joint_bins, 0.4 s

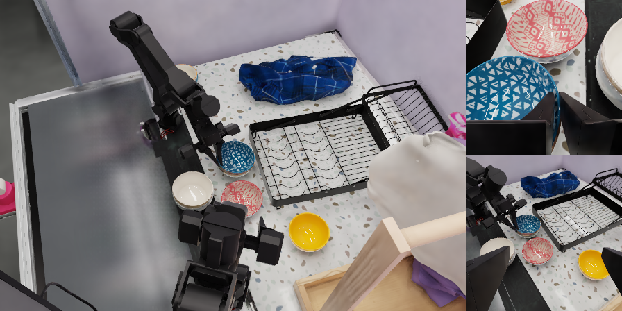R joints -8 25 84 -89 0 0, 35 -253 357, 50 70 -51, 82 -57 1, 83. L joints -15 53 19 -10 9 16, 91 52 81, 16 -71 -69, -99 -14 -10, 3. Camera -89 -564 1065, 19 53 -83, 94 -34 0

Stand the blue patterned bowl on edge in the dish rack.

128 128 128 128 128 128 247 100 109 146 98 88 133 0
